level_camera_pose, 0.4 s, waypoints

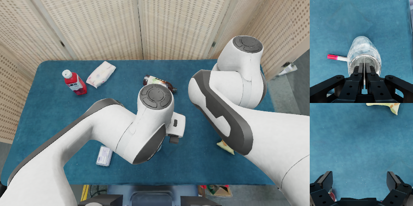R 218 640 283, 0 100 -1, -24 -1 -97, 80. L -2 646 137, -1 100 -5, -20 -5 -98, 2. Camera 870, 0 92 39, 100 0 0
R555660321500600499476499403080 L499661284499600495480495402002

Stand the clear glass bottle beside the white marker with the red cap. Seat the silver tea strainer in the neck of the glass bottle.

L500666284499600495480495402000
